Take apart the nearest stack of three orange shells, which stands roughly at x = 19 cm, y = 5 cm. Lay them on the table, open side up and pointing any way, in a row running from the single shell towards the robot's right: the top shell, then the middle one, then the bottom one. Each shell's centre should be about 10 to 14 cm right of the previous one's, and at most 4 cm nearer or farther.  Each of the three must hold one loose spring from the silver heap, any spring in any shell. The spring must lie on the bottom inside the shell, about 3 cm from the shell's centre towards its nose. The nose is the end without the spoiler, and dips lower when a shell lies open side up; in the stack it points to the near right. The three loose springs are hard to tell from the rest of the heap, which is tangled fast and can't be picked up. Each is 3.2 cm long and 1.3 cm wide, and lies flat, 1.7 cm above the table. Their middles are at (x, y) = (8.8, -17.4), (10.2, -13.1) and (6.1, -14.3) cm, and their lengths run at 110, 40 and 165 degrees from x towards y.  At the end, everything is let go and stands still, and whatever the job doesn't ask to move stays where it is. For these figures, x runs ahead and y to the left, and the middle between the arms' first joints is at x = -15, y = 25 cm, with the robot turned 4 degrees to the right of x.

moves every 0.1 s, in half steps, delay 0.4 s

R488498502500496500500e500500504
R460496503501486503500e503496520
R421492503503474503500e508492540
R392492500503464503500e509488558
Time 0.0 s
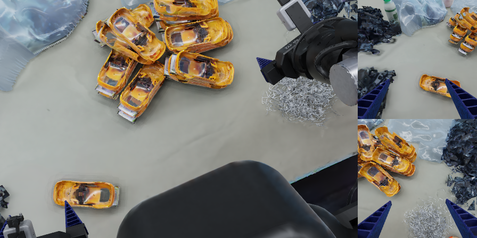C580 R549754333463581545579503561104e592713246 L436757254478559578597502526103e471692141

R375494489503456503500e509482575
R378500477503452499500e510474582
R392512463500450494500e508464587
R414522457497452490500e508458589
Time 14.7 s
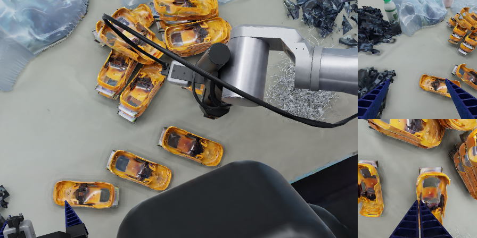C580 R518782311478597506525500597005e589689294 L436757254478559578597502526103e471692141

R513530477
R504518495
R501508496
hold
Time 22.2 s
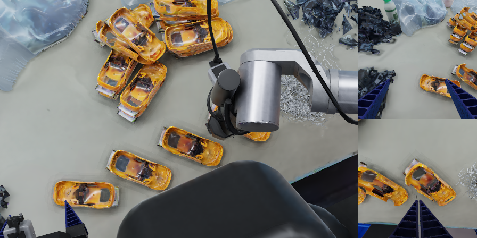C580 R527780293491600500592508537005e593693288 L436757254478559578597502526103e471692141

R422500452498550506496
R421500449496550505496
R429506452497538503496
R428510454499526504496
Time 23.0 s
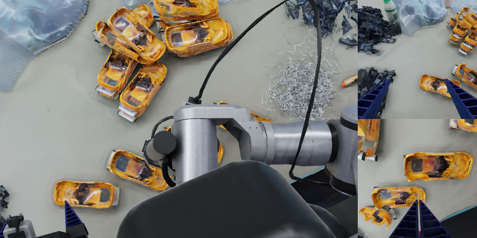C580 R494780275485599506594516469005e571711275 L436757254478559578597502526103e471692141

hold
hold
R497518501
R499536502501498498496
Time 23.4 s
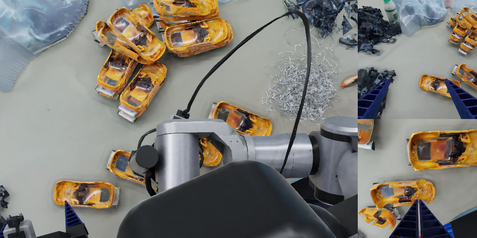C580 R489784271485599505593516466005e565714271 L436757254478559578597502526103e471692141

R503536499
R503526499
R500514500500500500514
R500504500500500500507
hold
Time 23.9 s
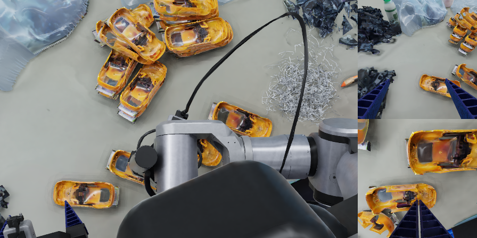C580 R488789271485599505593516466005e565714271 L436757254478559578597502526103e471692141

Re503496510
Re503496510
hold
hold
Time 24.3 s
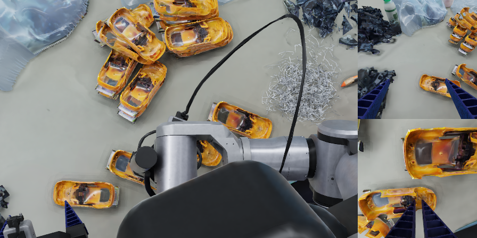C580 R489791271486599505593515466013e564714270 L436757254478559578597502526103e471692141

hold
R506472502
R509444504
R540438524500494500500
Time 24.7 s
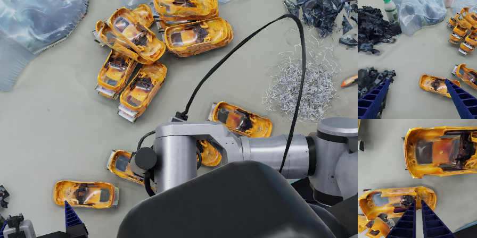C580 R488791271485599505593516467012e565714272 L436757254478559578597502526103e471692141

R574446540501488498500
R604474557502482494500
R610494553500476494500
R619502558501478492500
R614502559500476494500
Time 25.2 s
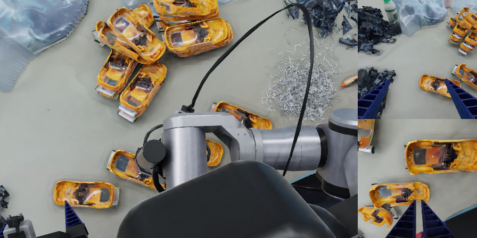C580 R495781274486599504594515470012e570711275 L436757254478559578597502526103e471692141

R614502559499476493504
R616502559499478491500
R618502560501478492505
R618504560501476492500
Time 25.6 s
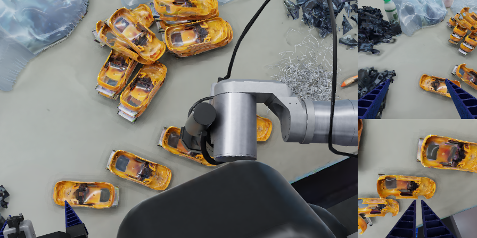C580 R518780285490599503599510487012e588702281 L436757254478559578597502526103e471692141

R619504558499478491500
R616504559499478491500
R604506552500484494500
R592510545500490496500
